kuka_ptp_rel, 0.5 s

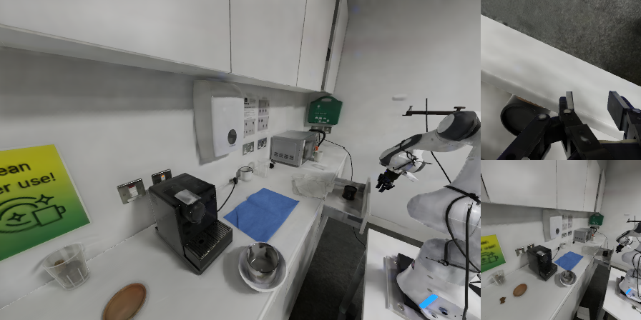R joints -101 28 22 -114 4 147 -109, 631 143 -26, 9 22 -97, -90 -40 -18, 40. Camera -706 290 544, 71 61 -36, 65 -76 0

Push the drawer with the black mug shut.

PTP_REL {A1 -5.33, A2 7.97, A3 3.22, A4 2.68, A5 12.82, A6 0.69, A7 2.57}
